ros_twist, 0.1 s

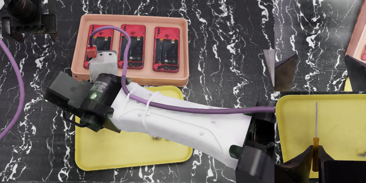R 240 69 95, 56 3 -83, 7 -100 1, 10. L 457 274 105, 37 4 -93, 9 -100 -1, 90. Camera -6 -7 710, 44 0 -90, 1 -100 0

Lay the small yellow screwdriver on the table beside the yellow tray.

right_twist: {linear: {x: 0.004, y: 0.139, z: -0.038}, angular: {x: 0.05, y: -0.30, z: 0.32}}
right_gripper: {position: 0.000}
left_twist: {linear: {x: -0.010, y: 0.050, z: 0.012}, angular: {x: 0.00, y: 0.00, z: 0.00}}
left_gripper: {position: 0.090}
